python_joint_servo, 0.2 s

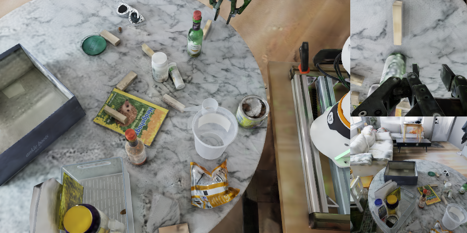R joints 64 -25 -118 -132 -2 133 -126, 327 -350 107, 16 34 -93, -95 32 -4, 34. Camera 428 365 816, 3 -45 -89, -100 -7 0
arm.servo_j([1.110, -0.438, -2.062, -2.296, -0.030, 2.316, -2.200])
arm.gripper.move(0.034)

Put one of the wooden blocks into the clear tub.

arm.servo_j([1.250, -0.644, -2.201, -2.021, -0.093, 2.126, -2.173])
